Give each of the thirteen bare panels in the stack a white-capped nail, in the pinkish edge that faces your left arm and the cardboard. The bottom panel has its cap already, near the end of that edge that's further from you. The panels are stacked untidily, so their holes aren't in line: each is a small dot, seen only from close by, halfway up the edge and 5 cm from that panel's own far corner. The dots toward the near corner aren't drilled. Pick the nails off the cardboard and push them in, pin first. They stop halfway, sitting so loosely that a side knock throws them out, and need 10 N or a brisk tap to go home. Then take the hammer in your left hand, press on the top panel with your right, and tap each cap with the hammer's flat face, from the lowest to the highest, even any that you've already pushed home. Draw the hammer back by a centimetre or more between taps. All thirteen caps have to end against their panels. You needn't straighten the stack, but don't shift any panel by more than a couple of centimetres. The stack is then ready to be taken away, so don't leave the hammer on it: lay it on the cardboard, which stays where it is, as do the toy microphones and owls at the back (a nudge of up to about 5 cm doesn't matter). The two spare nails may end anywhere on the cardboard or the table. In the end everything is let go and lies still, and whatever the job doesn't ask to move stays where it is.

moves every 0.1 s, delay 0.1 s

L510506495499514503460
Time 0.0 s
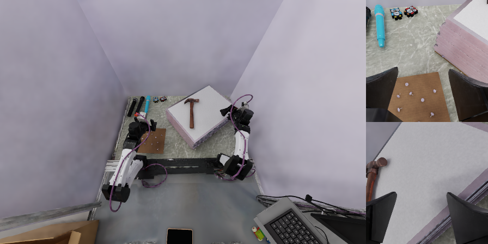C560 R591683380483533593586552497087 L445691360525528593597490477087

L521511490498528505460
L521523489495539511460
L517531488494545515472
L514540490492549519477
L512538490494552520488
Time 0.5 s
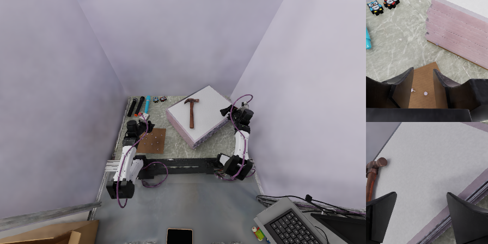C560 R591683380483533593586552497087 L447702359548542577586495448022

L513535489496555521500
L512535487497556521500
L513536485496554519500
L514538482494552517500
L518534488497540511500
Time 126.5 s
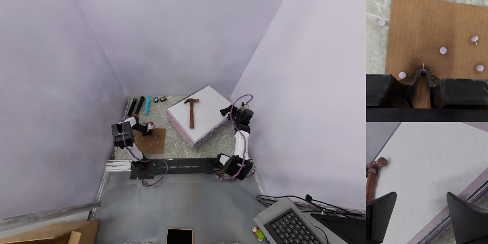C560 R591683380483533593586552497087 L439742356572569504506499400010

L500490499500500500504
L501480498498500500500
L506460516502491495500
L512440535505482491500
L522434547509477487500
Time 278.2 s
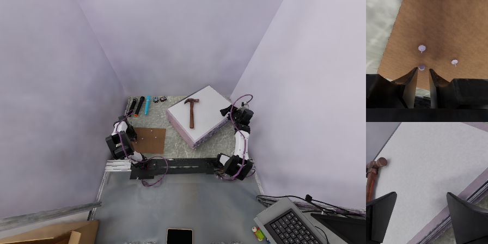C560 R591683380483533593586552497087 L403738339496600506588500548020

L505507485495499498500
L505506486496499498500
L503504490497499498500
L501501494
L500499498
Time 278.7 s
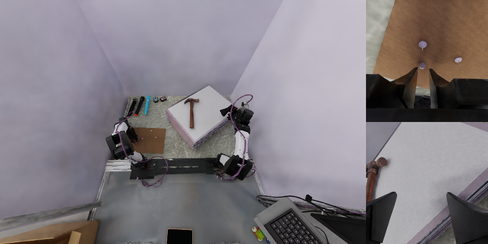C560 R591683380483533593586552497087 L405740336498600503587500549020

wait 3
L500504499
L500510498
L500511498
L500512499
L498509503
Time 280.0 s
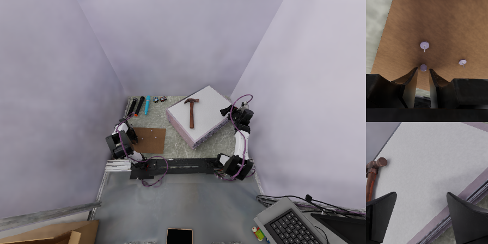C560 R591683380483533593586552497087 L405743335499600501587500550020

L499503502
L499502501
hold
hold
hold
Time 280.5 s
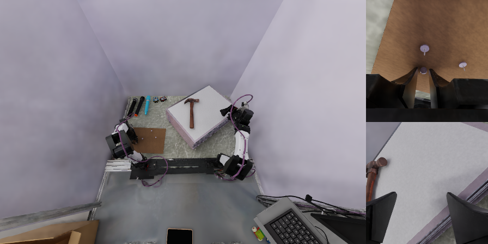C560 R591683380483533593586552497087 L405743335499600502587500550020

hold
L500493501
L499486501
L499486502
L499487503
L498488504
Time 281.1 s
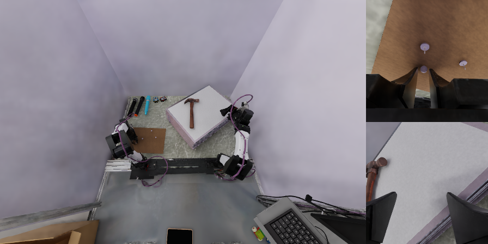C560 R591683380483533593586552497087 L405743335499600501587500549020

L498490504
L498495504
L498500505
L498502505
L498504504
L499504503
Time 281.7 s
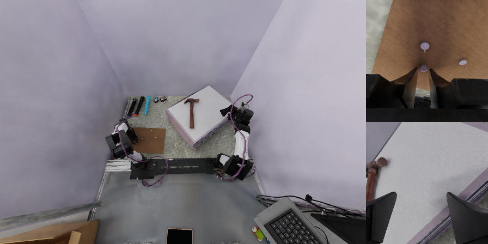C560 R591683380483533593586552497087 L405743335499600501587500549020

L499504502
L500504501
L500504500
L500503500
L501503500
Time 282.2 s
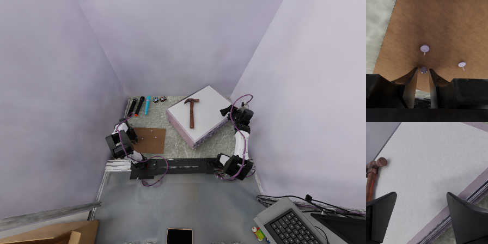C560 R591683380483533593586552497087 L404743336498600502587500549020

L501503499
L501502499
hold
hold
hold
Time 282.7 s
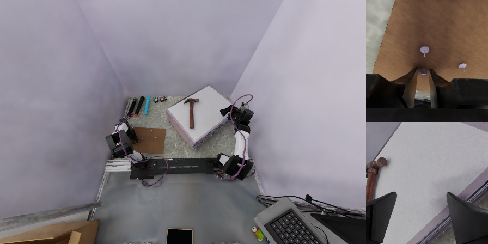C560 R591683380483533593586552497087 L404743336498600502587500549020

hold
L500500500500500500494
L500500500500500500494
L500500500500500500490
L500500500500500500492
L500500500500500500493
L500500500500500500494
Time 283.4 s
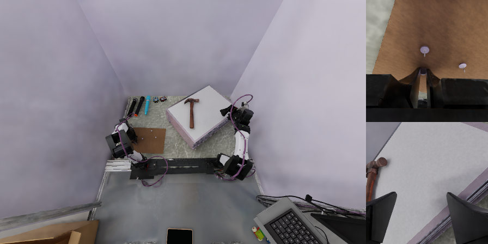C560 R591683380483533593586552497087 L404743336498600502587500549010

L500500500500500500495
L500500500500500500495
L500500500500500500504
hold
hold
hold
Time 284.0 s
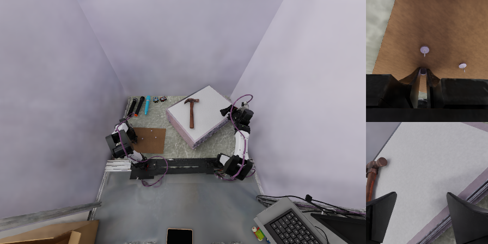C560 R591683380483533593586552497087 L404743336499600502587500549010

L501495499
L501489498499500500500
L502478498
L501466499499498500500
L504458505501487501500
L508454509502477502500
L519460511502464501500
L527467510500455500500
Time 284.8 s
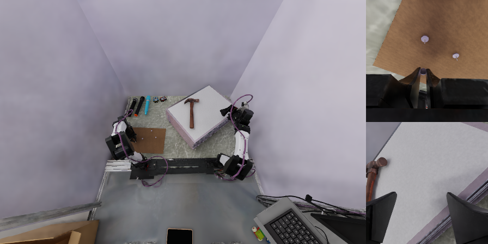C560 R591683380483533593586552497087 L406734337498600502579500561010

L532474511500449500500
L533478513500445501500
L532482516502443502500
L530486519503441502500
L529492521504441502500
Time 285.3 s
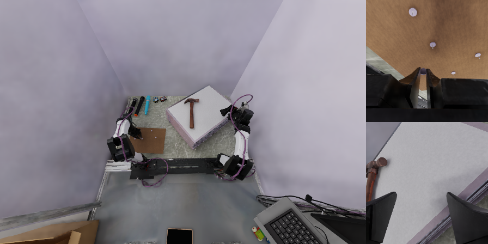C560 R591683380483533593586552497087 L419730342499600500535501594010

L528498520503441502500
L526505517503451501500
L524511515503460501500
L514516512504473502500
L506519510504483502500
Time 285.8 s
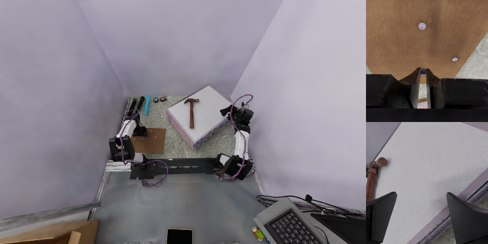C560 R591683380483533593586552497087 L430733347498600500486500599010

L500521505502489502500
L498522500500493502500
L498518500499496502500
L497514499499497502500
L497509501500498503500
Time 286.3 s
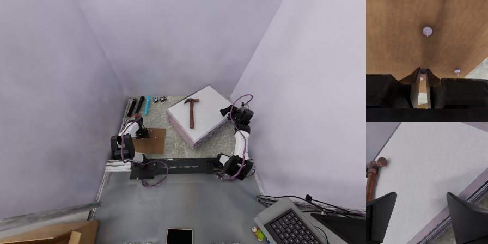C560 R591683380483533593586552497087 L431741347499600499478501598010

L497508501500498503500
L497506499
L498505498
L498504497
L498504498
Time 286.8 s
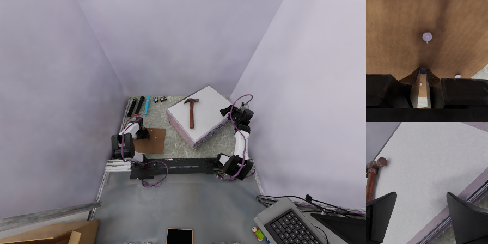C560 R591683380483533593586552497087 L431743346498600499478500597010

L498502499
L498501499
L498501499499499502519
L498501499498499502519
L498501498498499502516
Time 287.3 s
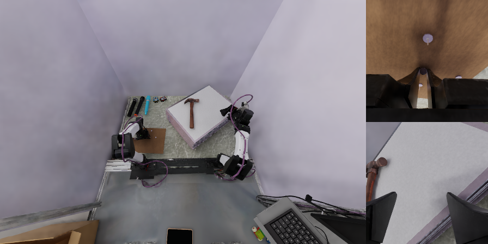C560 R591683380483533593586552497087 L431744346498600499478500597027

hold
hold
L499498500
L499498500
L499494499
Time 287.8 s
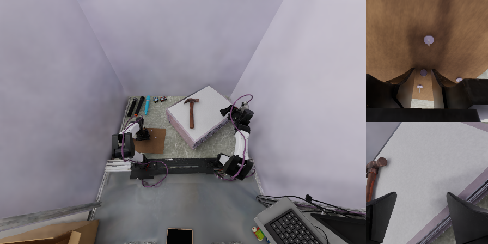C560 R591683380483533593586552497087 L431744346497600498477501597028

L499490498
L499479497499501500500
L499469497499502500500
L497461501501514502500
L495459502501526505500
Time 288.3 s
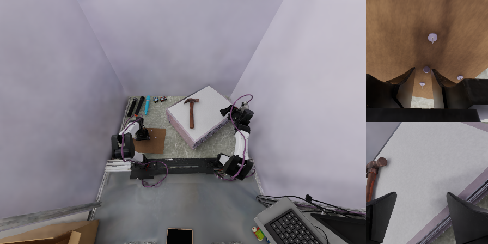C560 R591683380483533593586552497087 L430739346495600496478502597028

L495469502501543509494
L496478502502554512494
L496485503503562514494
L496487507506565514500
L496486512510567514500
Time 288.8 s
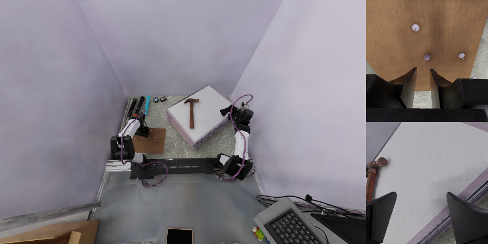C560 R591683380483533593586552497087 L430732345483599502533504594022

L496486516514568513500
L498489513515569511500
L499492510515570510500
L502493509516571508500
L507492510518573505500
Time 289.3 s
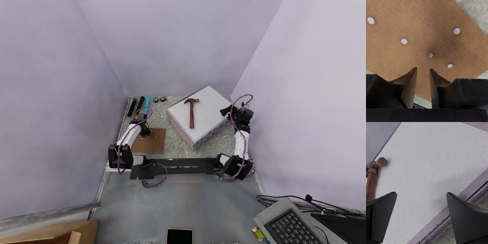C560 R591683380483533593586552497087 L429729346484595528589502545022

L510492509519574501500
L512491509521575498500
L511490512523575496500
L513489514526576495500
L512488515527575494500
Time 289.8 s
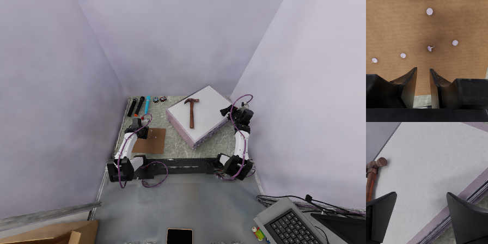C560 R591683380483533593586552497087 L429728344515589543595499470022

L512487514528573493500
L511489510524571491500
L510487509522570489500
L507488515520562487500
L504494518518554486500
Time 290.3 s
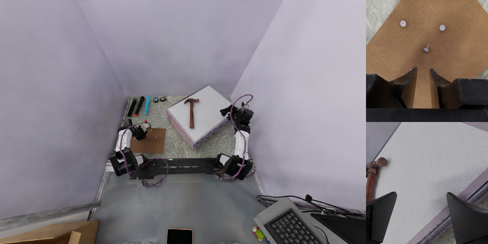C560 R591683380483533593586552497087 L427728345549581532554500416022

L509509515514538486500
L514520511510524487500
L521520504508513489500
L524518500506507490500
L522513500505504491500
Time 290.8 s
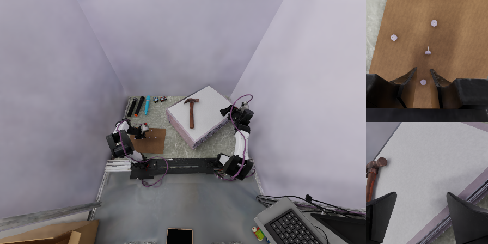C560 R591683380483533593586552497087 L428737346564576515525498403022

L519507502505502491500
L513501506506501492500
L511498507506500492500
L511496506505500492500
L511496506505500492500
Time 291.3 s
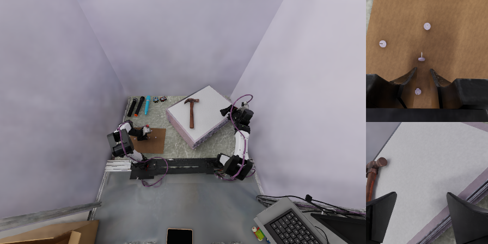C560 R591683380483533593586552497087 L430740345565575514523497403022

L511496506505500492500
L511496506505500492500
L510496505505500493500
L508496504504500494500
L505497503503500496500
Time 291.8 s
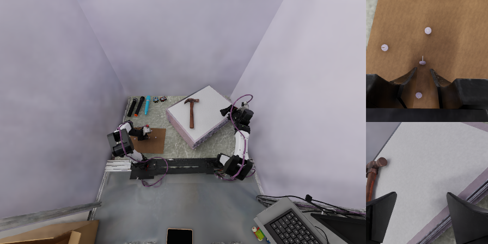C560 R591683380483533593586552497087 L432739346568572516523499403022

L503497502502500497500
L501499501
hold
hold
hold
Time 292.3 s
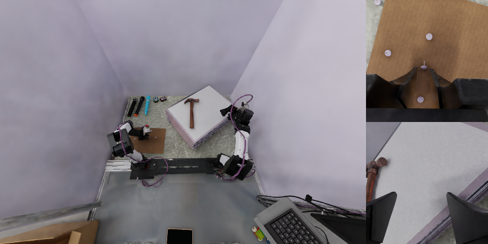C560 R591683380483533593586552497087 L433739347570569517523501403022

hold
L501506499
L502511500
L503512500
L502510502
L501505503
L500502503
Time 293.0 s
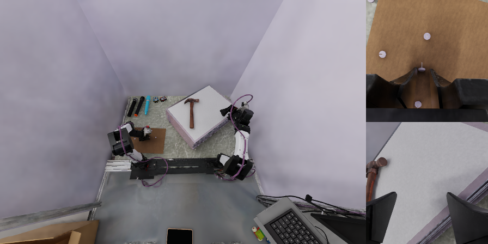C560 R591683380483533593586552497087 L434742346571569516522500403022

L500502503
L500502502
L499502502
L499502502
L499502501
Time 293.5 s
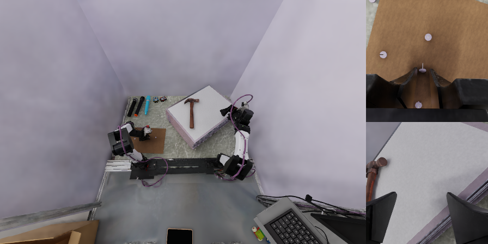C560 R591683380483533593586552497087 L434742347571569517524500403022

L499501501
hold
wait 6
L499501500500500501494
L499501500500500501494
L499501499500500501489
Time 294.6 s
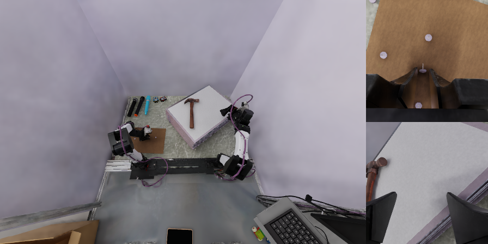C560 R591683380483533593586552497087 L434742347571569517524499403017

L498501499500500501491
L498501499500500502491
L497501500500501502494
L497501500500501502495
L497501500500501502495
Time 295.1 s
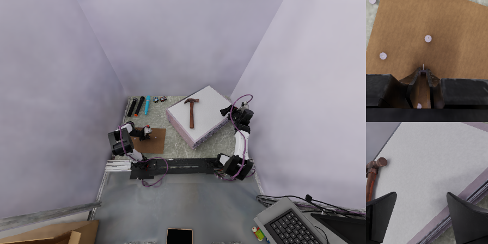C560 R591683380483533593586552497087 L434742347571568517524499403010

L498493498499500501504
L499484497498500501500
L502465511501495498500
L505446524503489495500
L519433544507483489500
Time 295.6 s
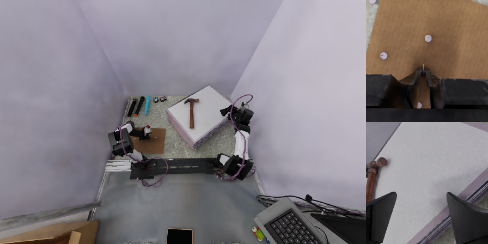C560 R591683380483533593586552497087 L434739349569570519525501403010

L533429555509480483500
L545436552508480478500
L546441549508481477500
L541443546509482477500
L538445542510483478500
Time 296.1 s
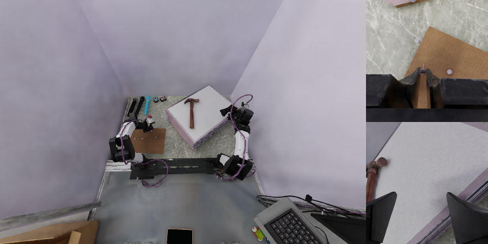C560 R591683380483533593586552497087 L446722366571558539544507410010

L536448538510484478500
L535449538510484479500
L536453536509485481500
L536458534508485483500
L531470525504489487500
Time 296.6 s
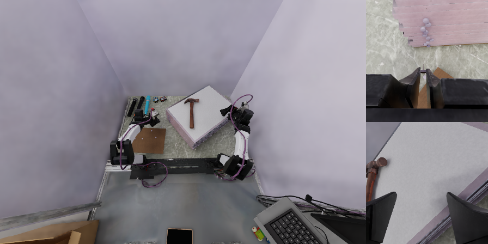C560 R591683380483533593586552497087 L461712377573541554558503418010

L525481517502493491500
L518487516501496494500
L516492517500497496500
L514490517501498497500
L512485518503498497500
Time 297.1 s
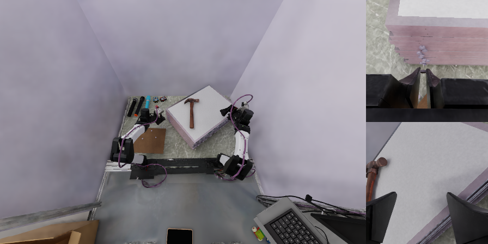C560 R591683380483533593586552497087 L470713380573540555561498421010

L508478518506498497500
L506474519507498497500
L504474517507498497500
L504475515506499497500
L503476513506499497500
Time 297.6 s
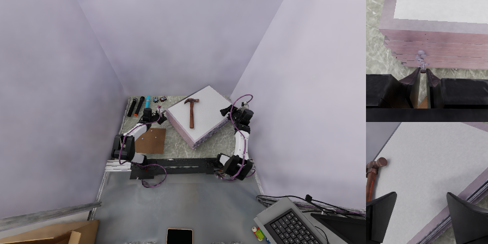C560 R591683380483533593586552497087 L472713382572540556562498422010

L503476512506500497500
L502476512506500497500
L502476512506500497500
L502479510505500497500
L501486506503500498500
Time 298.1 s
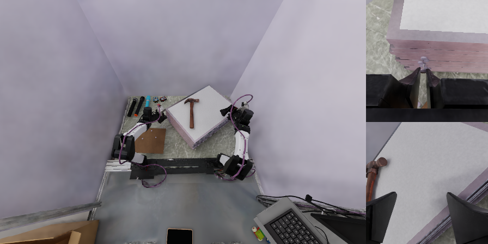C560 R591683380483533593586552497087 L472709385573536559563500422010

L500495501
hold
hold
L501500498
hold
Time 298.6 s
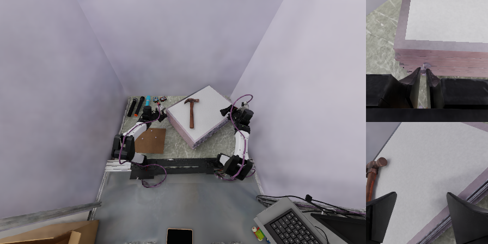C560 R591683380483533593586552497087 L473707385573535559563500422010

hold
hold
L502500501
L503500502
L503499503
L502501503
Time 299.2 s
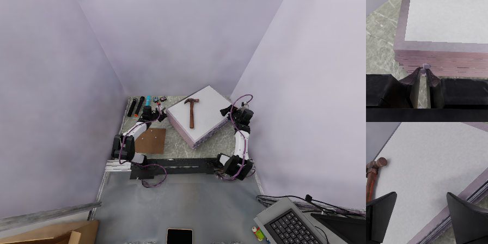C560 R591683380483533593586552497087 L473706386573534559562500422010

L502503502
L501505500
L501504500
L501504500
L501504500
L500503501
L499502501
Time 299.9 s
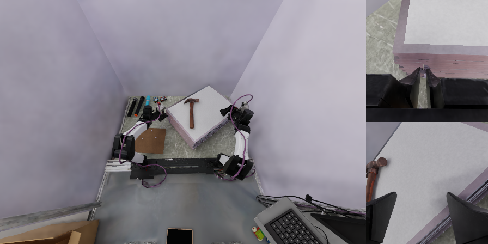C560 R591683380483533593586552497087 L474707386574535558562500421010

L498501501
hold
hold
hold
L501500502
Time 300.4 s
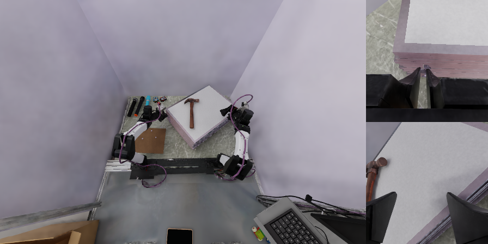C560 R591683380483533593586552497087 L474707386573535559563500422010

L504500503
L504500503
L503501502
hold
hold
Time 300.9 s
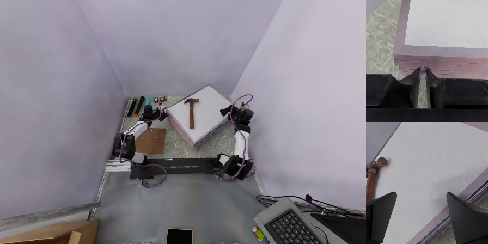C560 R591683380483533593586552497087 L474707387573536558563500422010

hold
L505499504501500500490
L509500507
L512500509
L513500510
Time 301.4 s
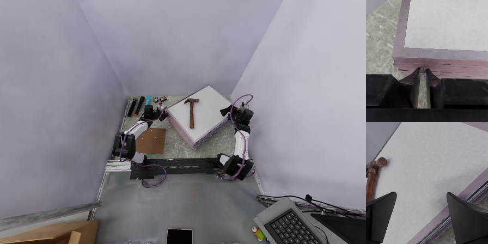C560 R591683380483533593586552497087 L475707387573536558563498422010

L512500509
L500500500500500500491
hold
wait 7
L500500500500500500514
L500500500500500500510
